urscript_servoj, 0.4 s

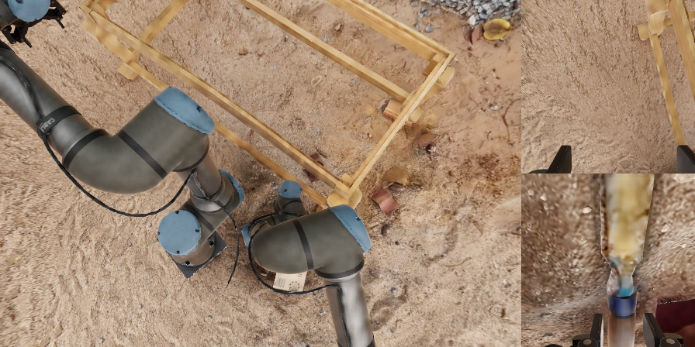R joints -23 -147 -107 -42 109 31, 214 114 48, -44 -27 -86, 53 -85 -1, 37. L joints 8 -97 -72 -95 90 10, 57 852 701, 0 12 -99, 100 -4 0, 88. Camera 69 14 1554, 19 22 -96, 76 -65 0
servoj([-0.3932, -2.5710, -1.8728, -0.7404, 1.8981, 0.5331]) # right
rq_move(147) # right
servoj([0.1376, -1.7003, -1.2642, -1.6527, 1.5711, 0.1708]) # left
rq_move(0) # left

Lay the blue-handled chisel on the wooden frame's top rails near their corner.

servoj([-0.3830, -2.5978, -1.8879, -0.6963, 1.9028, 0.5428]) # right
rq_move(148) # right
rq_move(1) # left
